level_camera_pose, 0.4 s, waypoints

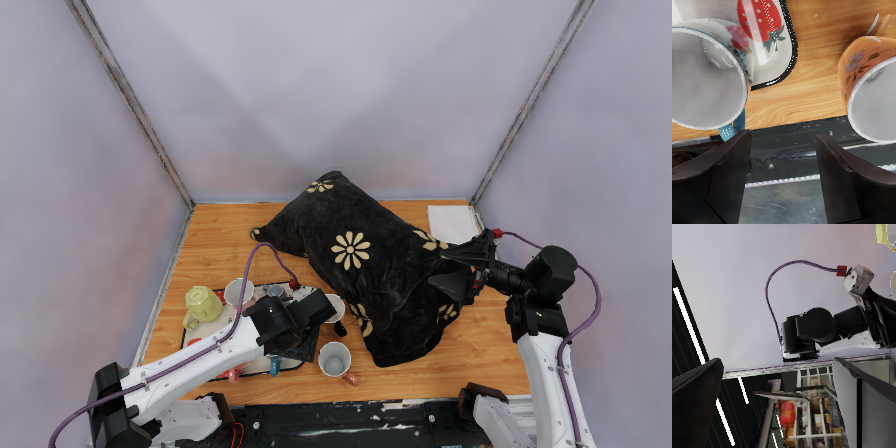R 217 522 303, -90 0 43, -8 98 -18, 80. L -90 746 199, 3 96 27, 98 2 -18, 49. Camera 891, 1 79 62, 100 -1 0
R554630326410500543492598482080 L478687300503596527598502482049

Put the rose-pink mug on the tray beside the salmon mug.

L490685300505595530598501478050
